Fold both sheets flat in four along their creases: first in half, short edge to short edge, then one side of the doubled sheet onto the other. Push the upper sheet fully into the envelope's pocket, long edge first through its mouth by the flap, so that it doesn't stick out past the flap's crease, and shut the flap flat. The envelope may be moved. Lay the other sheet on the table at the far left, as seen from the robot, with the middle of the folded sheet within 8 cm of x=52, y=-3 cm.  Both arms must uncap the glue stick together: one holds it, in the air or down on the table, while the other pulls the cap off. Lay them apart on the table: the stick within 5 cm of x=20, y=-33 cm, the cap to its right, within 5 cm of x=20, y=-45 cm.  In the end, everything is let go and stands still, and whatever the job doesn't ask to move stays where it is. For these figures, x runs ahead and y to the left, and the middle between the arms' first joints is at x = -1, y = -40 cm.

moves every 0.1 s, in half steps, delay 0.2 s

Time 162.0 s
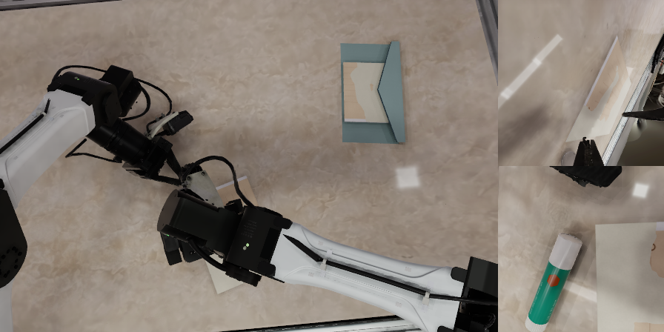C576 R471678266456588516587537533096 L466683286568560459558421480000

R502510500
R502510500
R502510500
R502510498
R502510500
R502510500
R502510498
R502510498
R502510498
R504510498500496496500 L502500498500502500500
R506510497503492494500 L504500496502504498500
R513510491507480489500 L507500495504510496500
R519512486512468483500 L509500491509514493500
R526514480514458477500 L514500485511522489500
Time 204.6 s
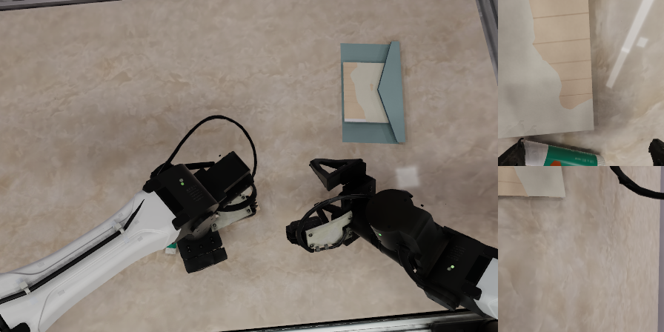C576 R523667283442557558486423562091 L473686262491599495538499407094

R505498492 L576492588546494462500
R505498494 L574492584542496464500
L574486582540496464500
L575488578540498464500
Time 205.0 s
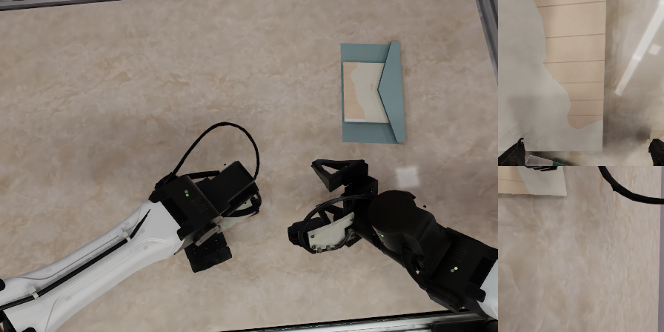C576 R524666282442558557486423563091 L473689265492600501539504408094

L571492577538498465500
L569492575538498465500
L571490577538498465500
L571488575538498465500
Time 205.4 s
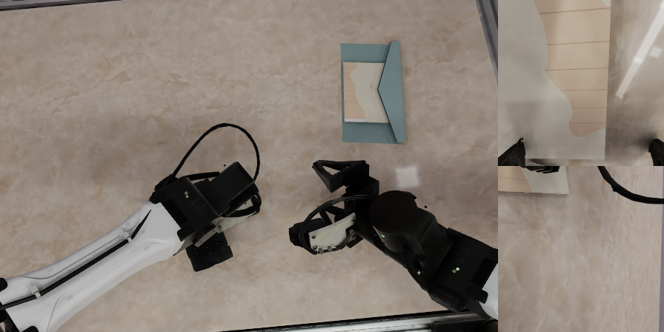C576 R524666282442558557485424563091 L474690265493600502539505408094

L571488575536498465500
L571488575536498465500
L571488575536498465500
L573488573535498467500
L573488573535498467500
L573488573535498467500
L571488573535498467500
